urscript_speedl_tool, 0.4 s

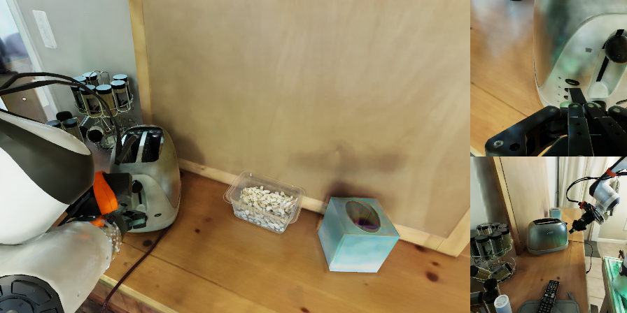R -224 445 385, -12 57 81, 99 0 15, 0. Camera 549, 3 59 81, 100 -5 0

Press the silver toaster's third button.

speedl(in_tool([-0.055, -0.003, 0.033, -0.01, -0.01, 0.00]), a=5)
rq_move(255)
